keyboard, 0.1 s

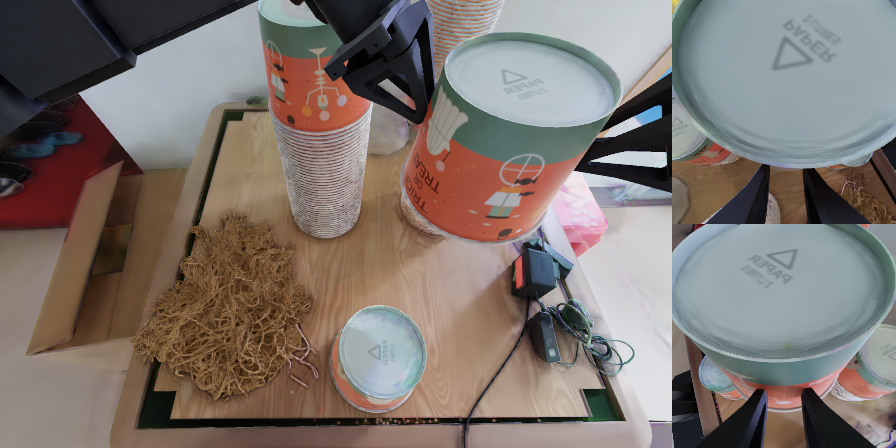R 220 193 194, -69 64 33, 43 0 90, 25. L 85 193 259, 63 73 -27, -40 0 -92, 25. Base. Camera 609, 0 85 52, 100 0 0

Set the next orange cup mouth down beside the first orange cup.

R> d4 f14 s6 e1 L> d6 f12 s3 i1 e1 x1 B 0 0 0.1
